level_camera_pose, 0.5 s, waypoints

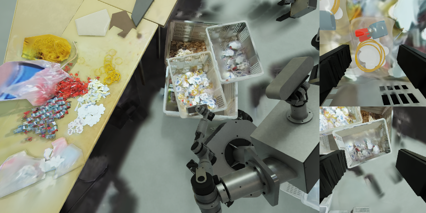R 620 786 674, -18 96 22, 9 -21 97, 72. L 268 1384 298, 2 97 26, 98 -7 20, 71. Camera 1024, 0 98 22, 100 0 0
R655696418482596522509479597072 L567846325502597526598493520071

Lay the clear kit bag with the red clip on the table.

L567847325502597526598493520060
